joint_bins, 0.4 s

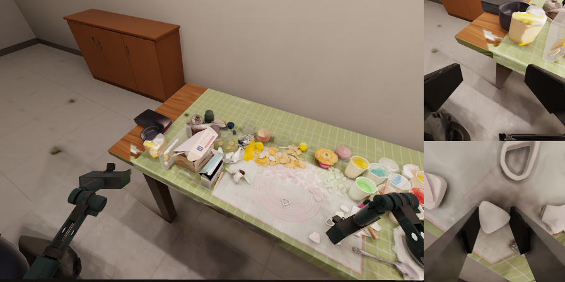R joints -104 56 96 -107 34 94 -18, 366 -475 16, 0 -1 -100, 38 -93 1, 36. L joints -80 -90 103 -103 16 46 -18, 608 404 93, 76 0 -65, 0 -100 -1, 80. Torso joints 196. Base. Camera 105 0 824, 69 0 -73, 0 -100 0

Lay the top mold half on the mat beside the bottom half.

128 128 128 128 128 128 128 163 128 128 128 128 128 128 128 252 128 128 128 128
